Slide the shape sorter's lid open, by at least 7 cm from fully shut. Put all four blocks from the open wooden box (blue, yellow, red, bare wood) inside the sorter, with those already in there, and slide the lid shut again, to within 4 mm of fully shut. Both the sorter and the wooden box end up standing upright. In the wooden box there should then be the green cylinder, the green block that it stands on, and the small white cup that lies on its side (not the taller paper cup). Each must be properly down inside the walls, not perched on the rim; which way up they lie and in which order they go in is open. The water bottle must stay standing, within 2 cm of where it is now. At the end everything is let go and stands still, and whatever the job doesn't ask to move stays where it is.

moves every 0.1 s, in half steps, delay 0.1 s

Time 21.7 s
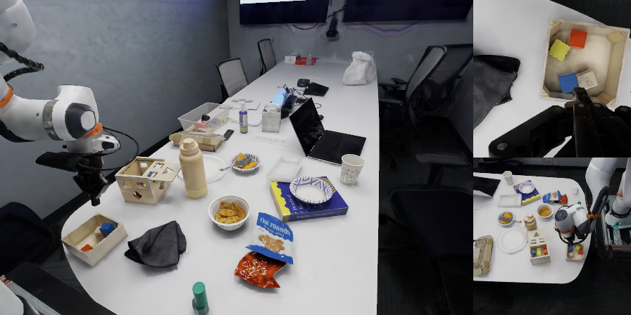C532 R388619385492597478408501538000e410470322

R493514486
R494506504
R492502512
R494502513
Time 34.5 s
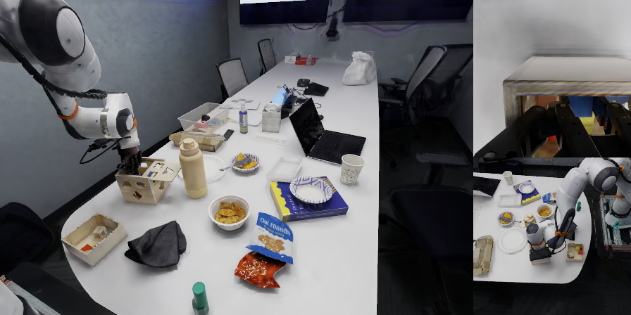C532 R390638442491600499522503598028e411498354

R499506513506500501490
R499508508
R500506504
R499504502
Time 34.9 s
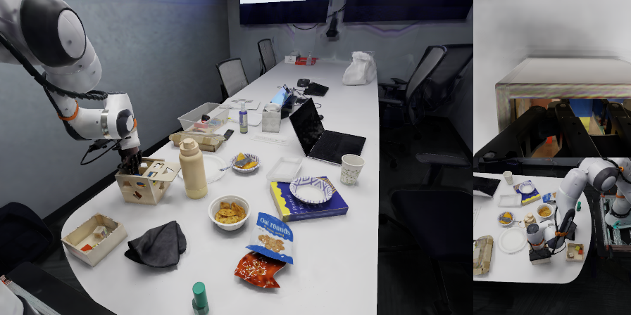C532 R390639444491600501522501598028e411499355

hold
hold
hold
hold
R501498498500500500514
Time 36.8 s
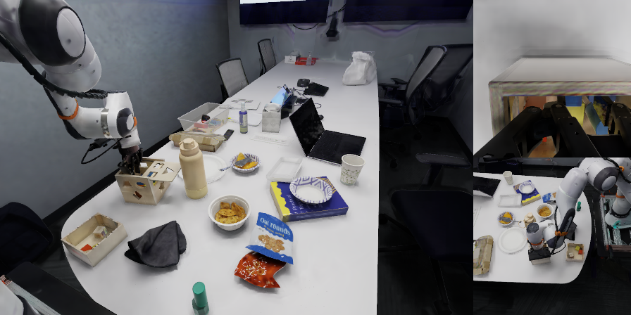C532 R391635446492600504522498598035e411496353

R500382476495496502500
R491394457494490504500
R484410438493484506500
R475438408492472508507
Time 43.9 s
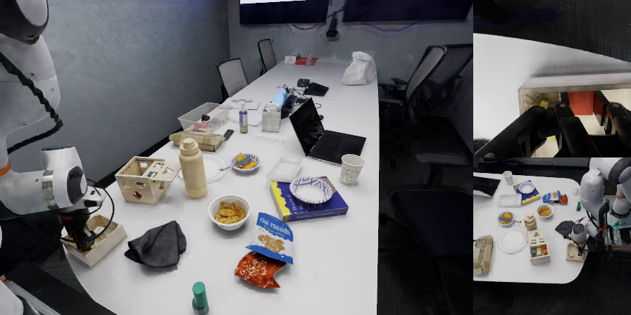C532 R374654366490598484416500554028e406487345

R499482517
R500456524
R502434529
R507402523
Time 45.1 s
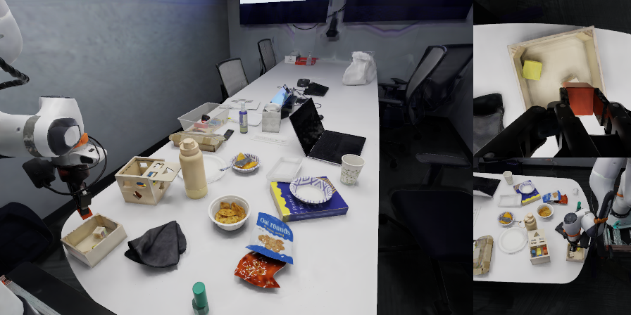C532 R377622386487598487432500573028e408470323

R528444633500578500490
R525456636499580502490
R520468638498580504490
R515482643498580505490
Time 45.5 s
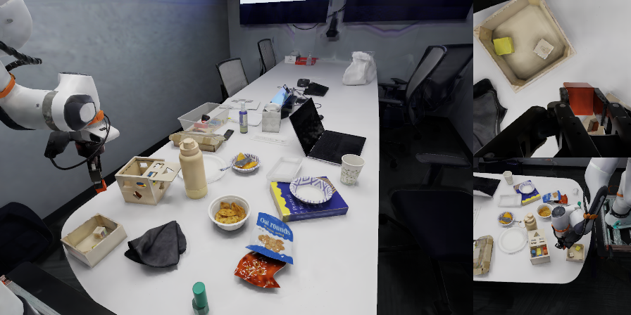C532 R384613408485599496468499595028e410472325

R513490648498580505490
R514500651498574505490
R515508653497568503490
R515522638497556503490
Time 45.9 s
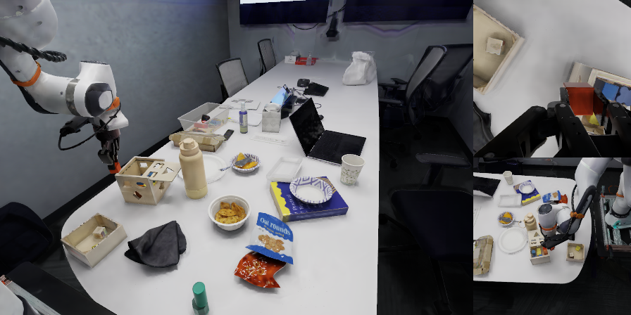C532 R388610427482598501500498600028e412476332

R515532625497546501490
R508540589496532500490
R504542561496522498490
R497532536496514498490
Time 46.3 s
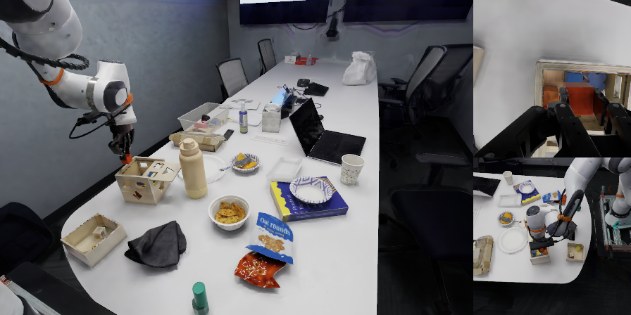C532 R390614442481598504519500598028e414483341

R495522522499508497490
R494512513499506497490
R496506509500504496490
R497504507500504496490
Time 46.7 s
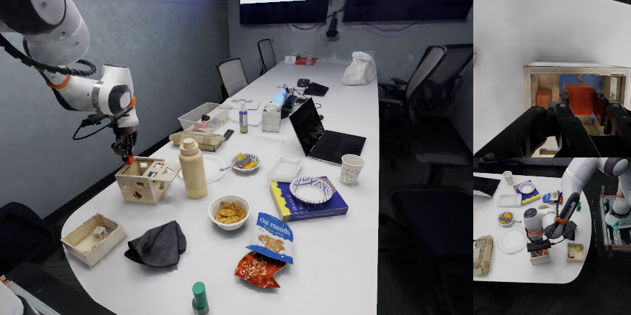C532 R390615443481598504520500598028e414486343

R498506505500504496490
R497506503
R498506504
R501504503
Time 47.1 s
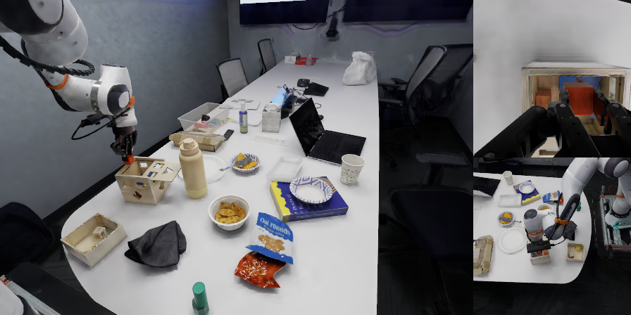C532 R389616444482598504521500598028e413486344

hold
hold
hold
hold
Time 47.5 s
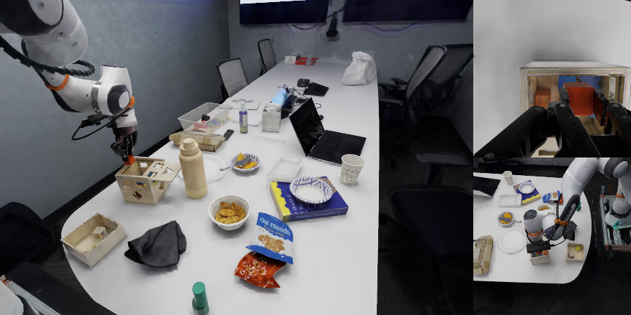C532 R390616444483598504522500598028e413487345

hold
R501508503
R502518505
R503544508
R502562510
R502558510
R498558510
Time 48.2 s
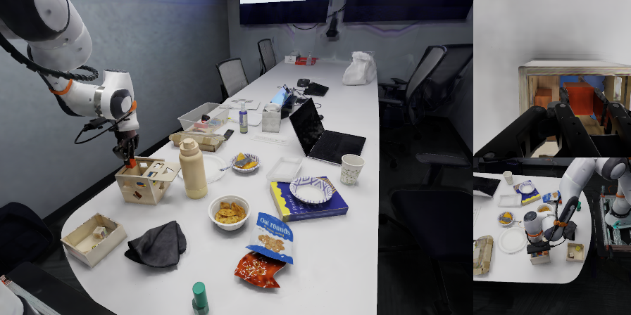C532 R390623444483598502522502598028e413489347

R498550510
R498544510
R498532510
R500528509
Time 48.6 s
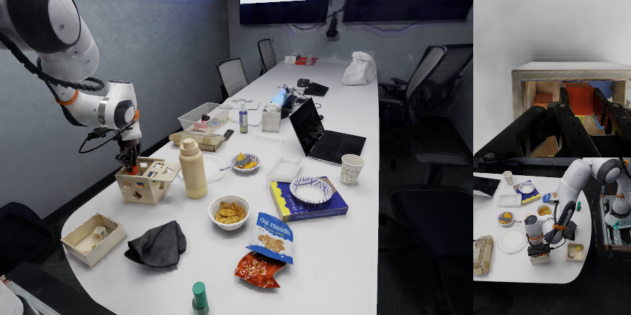C532 R390630444482598502522502598028e414493350

R500522509
R501520507
R499520506
R499518506
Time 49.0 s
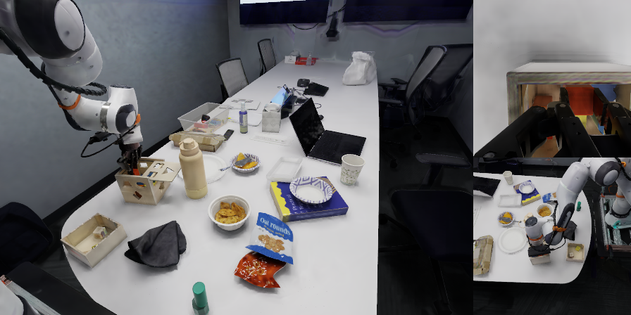C532 R390633444482598502522502597028e414495352

R500518504
R500518504
R500514504
R501508507
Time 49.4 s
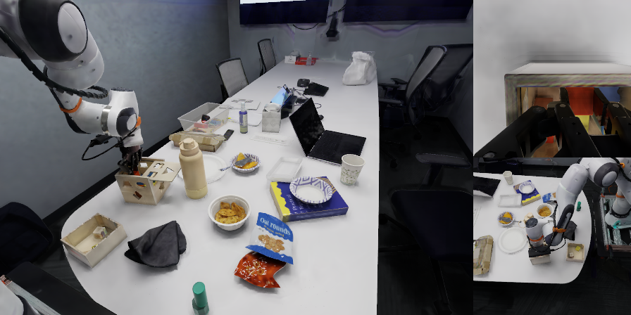C532 R390635443482598502522502597028e414496353

R501504507
R501502507
R499500506
R499502506
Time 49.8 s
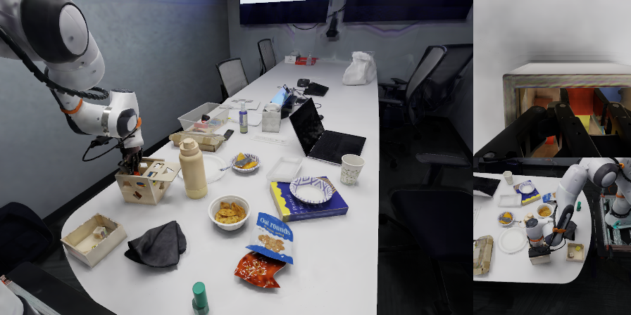C532 R390636444482598503522501597028e414497353

R500502504
hold
hold
hold
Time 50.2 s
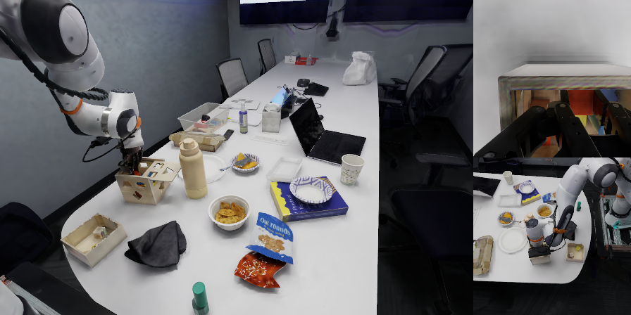C532 R390636445483598504522500597028e413497353

hold
hold
hold
hold
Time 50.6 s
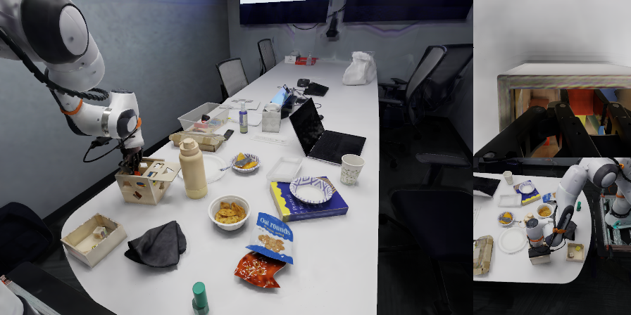C532 R390636445483598504522500598028e413497353

hold
R499498497499500502514
R499498497499500502507
R499498497499500502507
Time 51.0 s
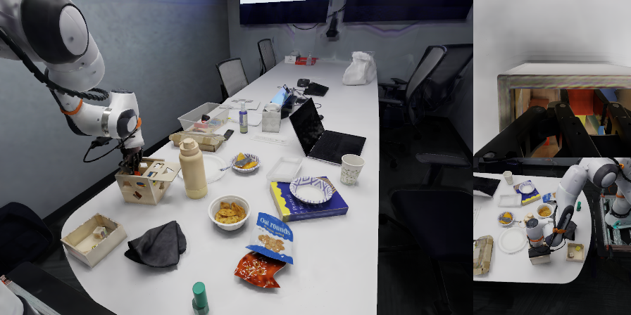C532 R390636445483598504521500598035e414497353

hold
hold
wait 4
R497498497
R500486496
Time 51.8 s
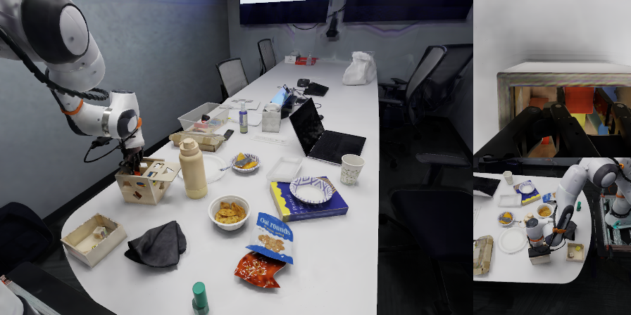C532 R391636445483598504521500598035e414497353

R500472496
R502440495
R503408493
R503392484498492499500
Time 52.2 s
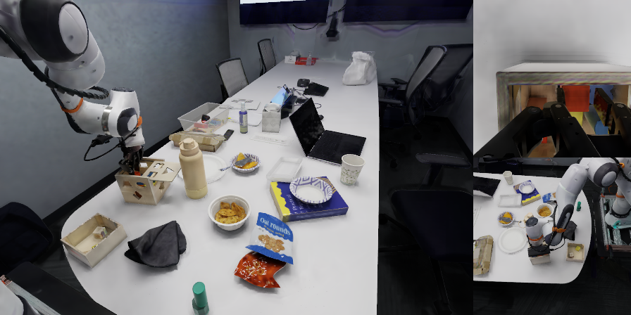C532 R391630446482598505521499598035e414493350

R501388474497484497500
R494406454498474495508
R489428436498468495508
R484456412501456494506
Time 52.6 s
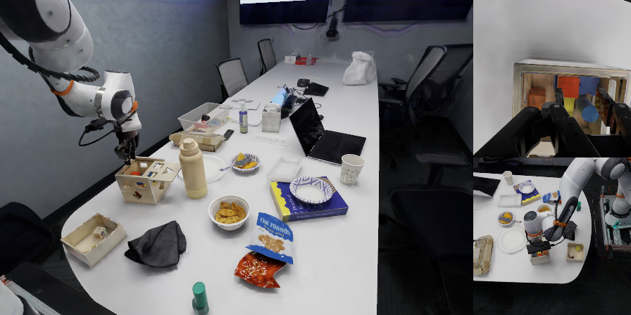C532 R390618443482598504511498599043e413487345

R483476396501446492500
R484494388502438490500
R486502389505432489500
R489510397508428488500
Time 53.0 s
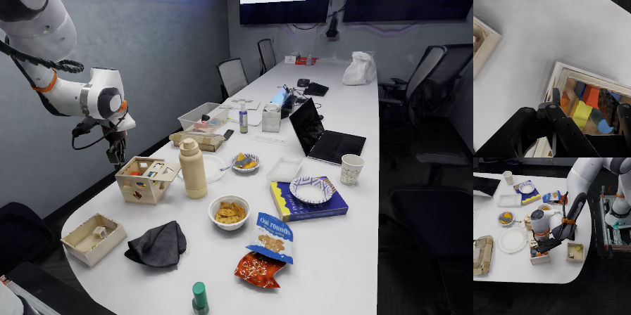C532 R385617429483599499482498598043e412481338

R493514403510426487500
R494518410510424487500
R494520414512424488500
R495522419512424488500
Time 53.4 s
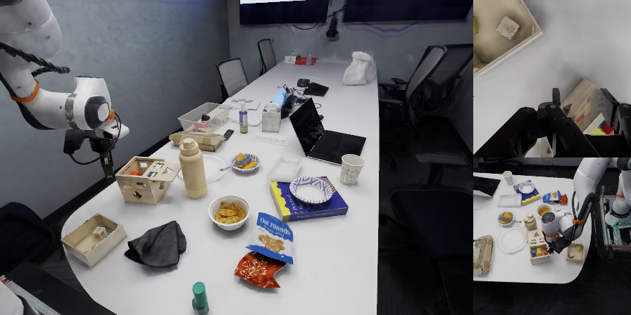C532 R382621414487599496446497584043e411477334

R493524422512426488500
R493524427511430490500
R493524433511434490500
R494524440511438490500
